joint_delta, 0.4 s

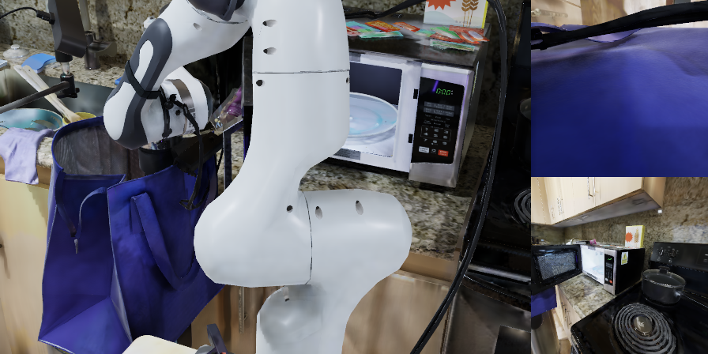R joints 30 18 19 -130 -11 148 -30, 343 410 19, 0 0 -100, -100 2 0, 44. Camera -672 -235 764, 81 34 -48, 40 -92 1

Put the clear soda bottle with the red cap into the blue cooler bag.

R491409516507560407458501
